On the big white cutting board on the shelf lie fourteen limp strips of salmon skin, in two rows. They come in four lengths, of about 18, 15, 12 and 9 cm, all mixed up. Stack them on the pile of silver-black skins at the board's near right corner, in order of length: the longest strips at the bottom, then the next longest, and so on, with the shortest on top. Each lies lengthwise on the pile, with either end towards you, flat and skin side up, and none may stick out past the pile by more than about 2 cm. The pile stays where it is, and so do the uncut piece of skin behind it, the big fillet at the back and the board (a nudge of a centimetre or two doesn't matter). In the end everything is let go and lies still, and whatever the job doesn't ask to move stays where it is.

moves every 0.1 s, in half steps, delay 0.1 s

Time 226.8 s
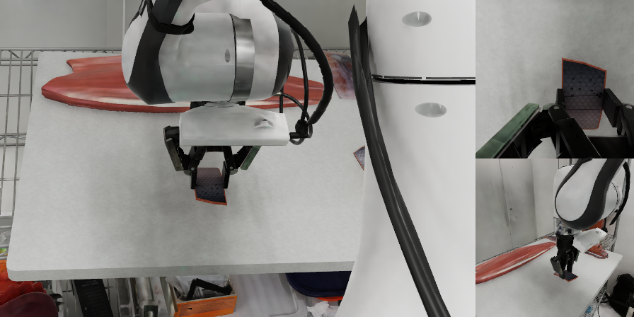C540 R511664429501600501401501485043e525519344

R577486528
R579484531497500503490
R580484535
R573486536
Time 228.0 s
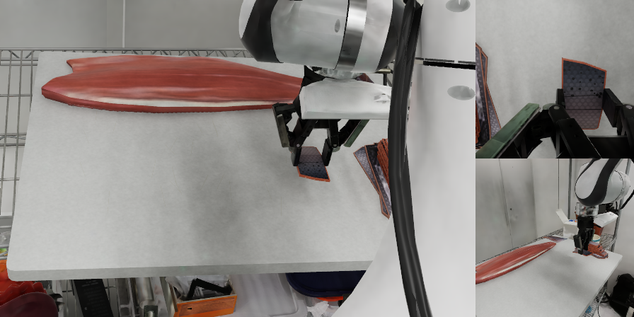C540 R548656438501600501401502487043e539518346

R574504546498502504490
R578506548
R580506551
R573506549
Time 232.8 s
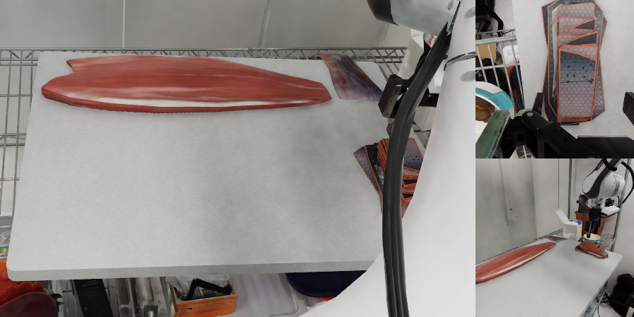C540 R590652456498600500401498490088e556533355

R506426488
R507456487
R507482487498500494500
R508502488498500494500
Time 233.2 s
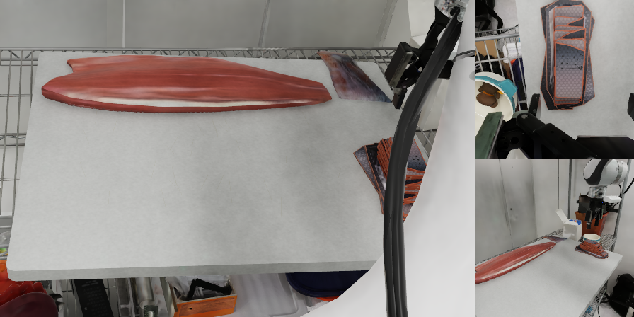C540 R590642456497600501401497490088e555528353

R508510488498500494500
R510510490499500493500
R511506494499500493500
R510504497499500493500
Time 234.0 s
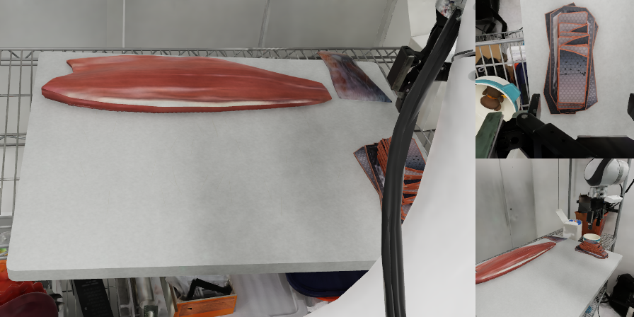C540 R591642455499600499401499489088e555527352

hold
hold
hold
hold
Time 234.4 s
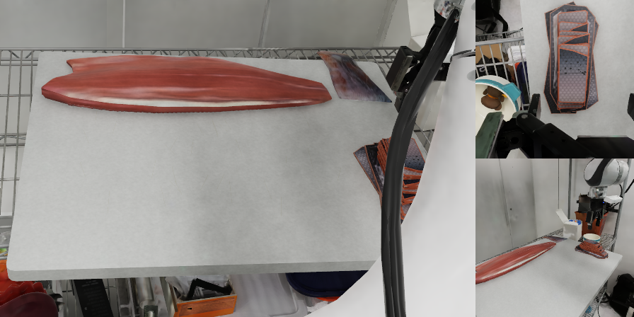C540 R591642455500600500401500490088e555527352

hold
hold
hold
hold
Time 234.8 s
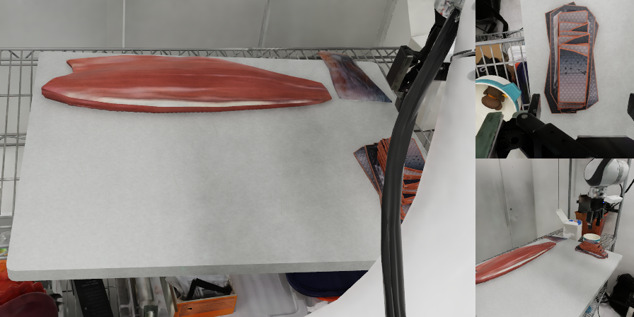C540 R591642455500600500401500490088e555527352

hold
hold
hold
hold
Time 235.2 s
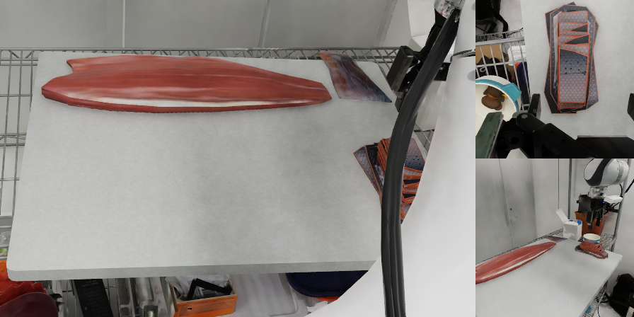C540 R591642455500600500401500490088e555527352

hold
hold
hold
hold
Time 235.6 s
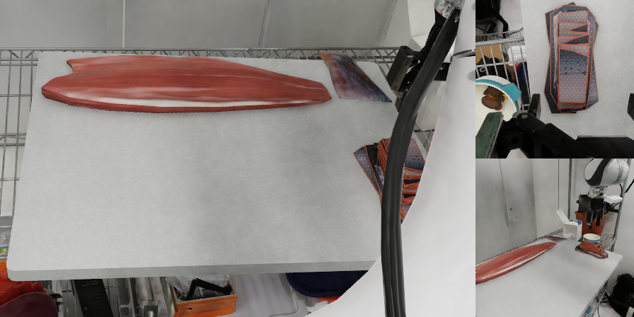C540 R591642455500600500401500490088e555527352

done
